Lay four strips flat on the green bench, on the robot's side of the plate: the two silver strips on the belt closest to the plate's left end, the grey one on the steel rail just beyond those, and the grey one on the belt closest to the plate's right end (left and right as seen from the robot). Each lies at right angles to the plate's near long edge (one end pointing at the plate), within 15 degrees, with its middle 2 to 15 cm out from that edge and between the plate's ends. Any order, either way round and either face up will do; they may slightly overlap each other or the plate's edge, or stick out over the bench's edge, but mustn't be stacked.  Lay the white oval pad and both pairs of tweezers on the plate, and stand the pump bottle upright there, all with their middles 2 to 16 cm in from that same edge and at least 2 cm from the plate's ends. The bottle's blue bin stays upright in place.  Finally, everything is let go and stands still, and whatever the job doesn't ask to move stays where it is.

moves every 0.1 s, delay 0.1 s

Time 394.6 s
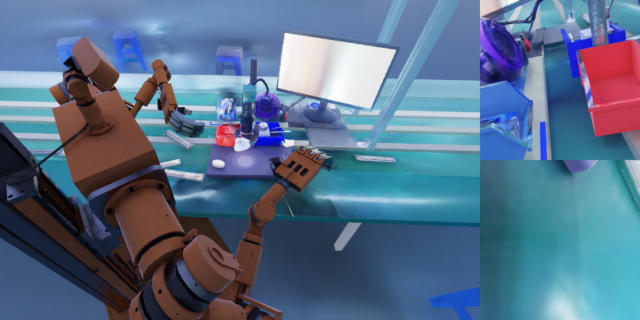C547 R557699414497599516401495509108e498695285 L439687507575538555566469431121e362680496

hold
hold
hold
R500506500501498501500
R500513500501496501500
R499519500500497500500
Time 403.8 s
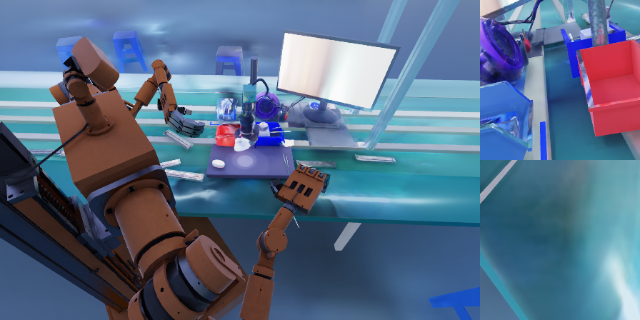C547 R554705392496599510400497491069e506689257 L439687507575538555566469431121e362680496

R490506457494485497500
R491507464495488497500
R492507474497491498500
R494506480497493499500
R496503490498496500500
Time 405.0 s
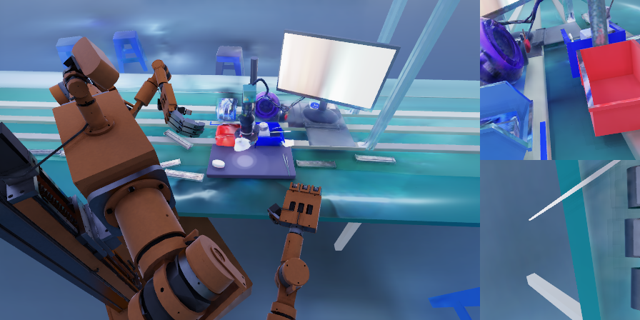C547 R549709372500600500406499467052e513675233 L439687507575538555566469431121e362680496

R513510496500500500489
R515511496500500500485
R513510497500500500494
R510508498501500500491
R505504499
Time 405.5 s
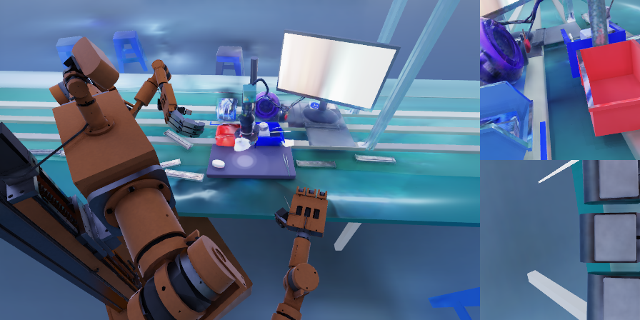C547 R556713371499600500406499467023e510677235 L439687507575538555566469431121e362680496

hold
hold
hold
R500501500
R499502500
R499502500
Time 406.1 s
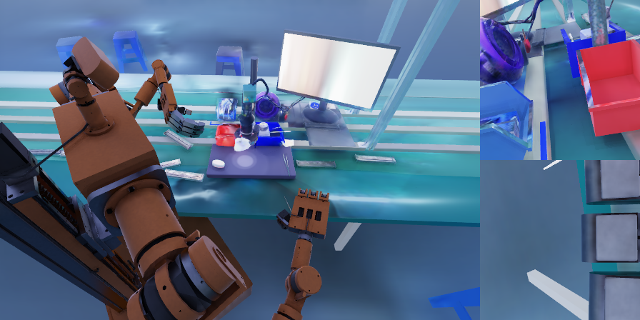C547 R557714371499600500406499467024e508679236 L439687507575538555566469431121e362680496

R500503500
R500503500
R501503500
hold
R500502500
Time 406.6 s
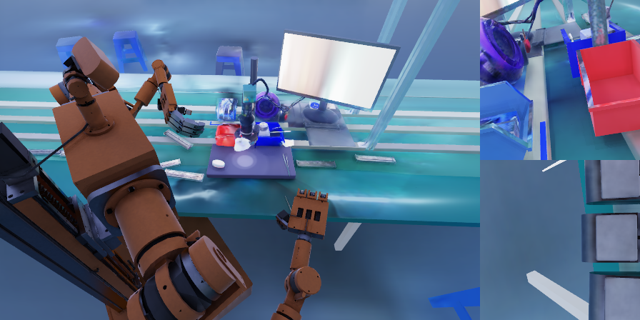C547 R556715371499600501406499467024e507680237 L439687507575538555566469431121e362680496

R500502499
R500502499
R500503500
R500503500
R500503500
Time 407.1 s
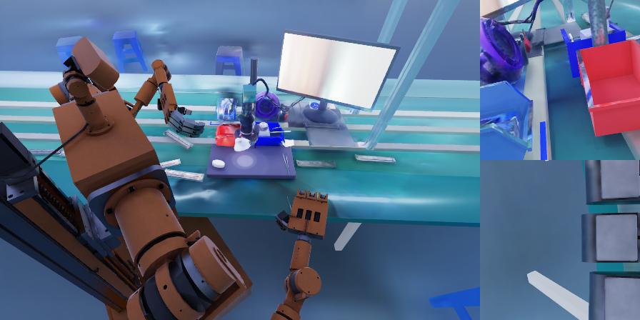C547 R556716371499600501406499467024e506680237 L439687507575538555566469431121e362680496

hold
R500502500
R500502500
R500503500
R500503500
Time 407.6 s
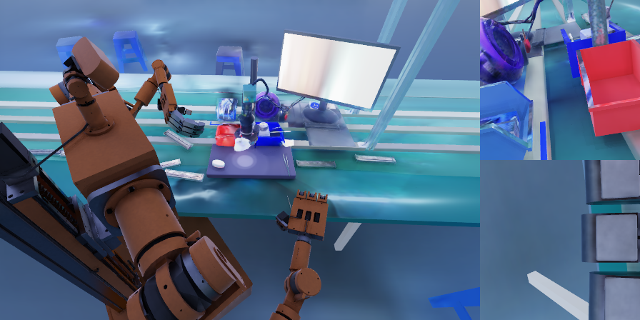C547 R556717371499600501406499467024e506681238 L439687507575538555566469431121e362680496

R500503500
R501503499
R501502500
hold
hold
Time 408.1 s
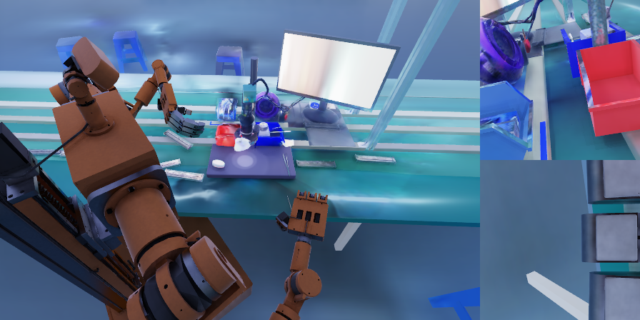C547 R557718371499600501406500467024e505682238 L439687507575538555566469431121e362680496

hold
hold
R500500499500500500492
R500500499500500500492
hold
hold
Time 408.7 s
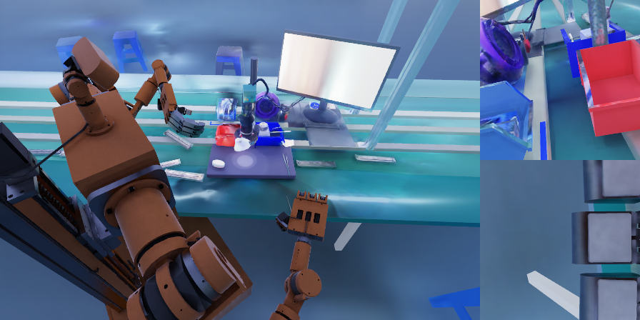C547 R557718371499600501406500467015e505682238 L439687507575538555566469431121e362680496

hold
hold
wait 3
R500500500500500500495
R500500500500500500495
hold
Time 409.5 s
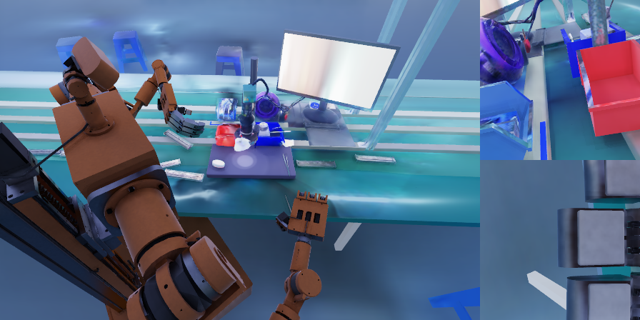C547 R557718371499600501406500467008e505681238 L439687507575538555566469431121e362680496

hold
hold
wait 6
R500494500
R500487500
R499481499
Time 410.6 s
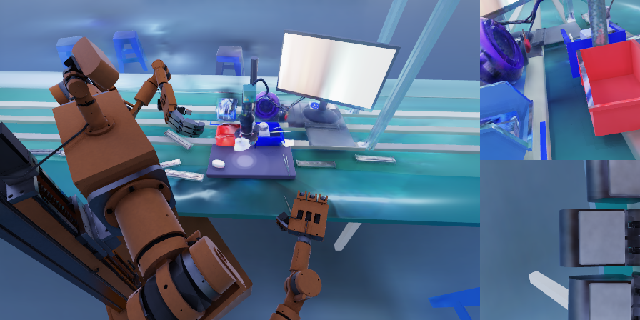C547 R557717370499600500406499467007e506680237 L439687507575538555566469431121e362680496

R498476499
R497474498
R495472498
R495473498
R496474498
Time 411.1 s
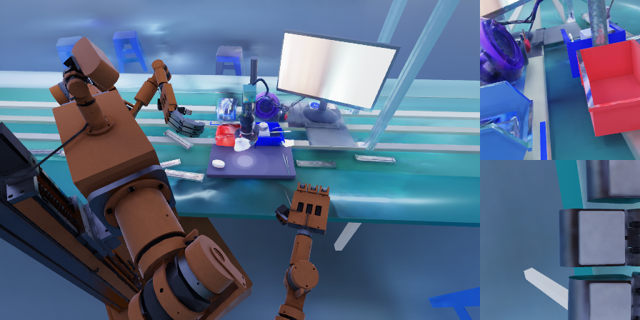C547 R554704370500600500406500467007e515671232 L439687507575538555566469431121e362680496

R496479498
R498484498
R499492499
R500498500
hold
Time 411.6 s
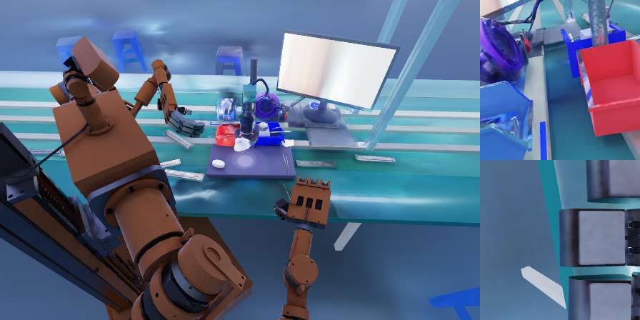C547 R553696369500600501406500467007e522664229 L439687507575538555566469431121e362680496

hold
R500501507500501500500
R499503515501503499500
R498505525503504499500
R497507530503505500500
R497507537502507500500
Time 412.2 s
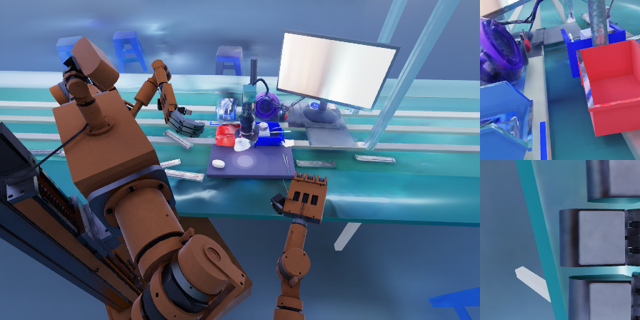C547 R552698377501600503404502471007e522670236 L439687507575538555566469431121e362680496

R497506542502508500500
R495504545502508500500
R495503544501508500500
R494499545500506501500
R494497545499506501500
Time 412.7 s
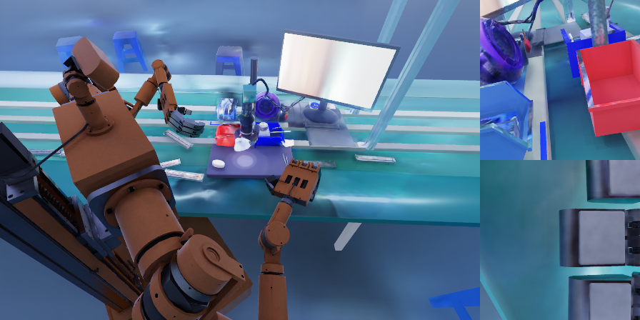C547 R551701398502600504401503485007e521682259 L439687507575538555566469431121e362680496

R495495545498505501500
R495494545498503502500
R495493544497501502500
R496493541496500501500
R496494536496499501500
